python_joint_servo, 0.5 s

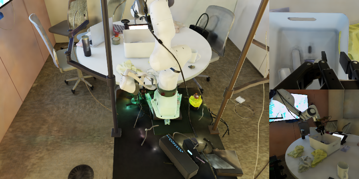R joints 31 32 -26 -93 -10 128 -81, 711 34 231, 15 -35 -92, -99 -10 -12, 31. Camera -951 201 955, 76 0 -64, 0 -100 0
arm.servo_j([0.533, 0.554, -0.457, -1.628, -0.170, 2.238, -1.406])
arm.gripper.move(0.031)

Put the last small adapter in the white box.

finish()
